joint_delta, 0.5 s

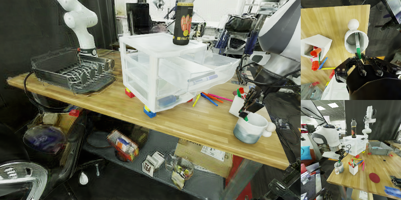R joints 18 6 -11 -157 56 166 -84, 400 25 114, 10 19 -98, -58 81 9, 15. Camera 189 539 450, 73 -40 -56, -47 -88 2

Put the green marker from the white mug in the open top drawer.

R499478492490455493537486
